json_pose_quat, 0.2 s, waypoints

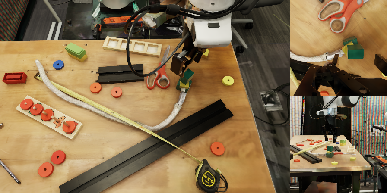R 575 254 107, 0 0 -100, -69 73 0, 66. Camera 892 125 541, -46 1 -89, 3 100 -1
{"arm": {"position": [0.575, 0.254, 0.107], "rotation": [0.000, 0.370, -0.929, -0.001], "gripper": 0.066}}

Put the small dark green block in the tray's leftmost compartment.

{"arm": {"position": [0.576, 0.254, 0.107], "rotation": [0.001, 0.372, -0.928, -0.001]}}
